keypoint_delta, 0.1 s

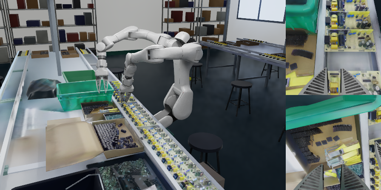R -306 650 1861, 4 91 -42, 100 0 9, 39. L -147 737 1886, -18 92 35, 94 5 34, 29. Camera 826, 0 34 94, 100 0 0

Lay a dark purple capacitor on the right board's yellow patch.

R500500500495500499504500500 L502471494505500501496500498
